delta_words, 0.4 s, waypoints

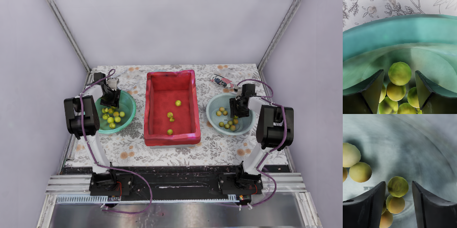R 358 928 534, -1 91 41, 100 0 2, 44. L -347 926 603, 8 91 40, 98 -1 -18, 50. Camera 956, -1 86 50, 100 1 0

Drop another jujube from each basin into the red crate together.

R down 2 away 1 tipaway 0 open 1 L right 1 down 12 away 1 tipnear 1 open 1
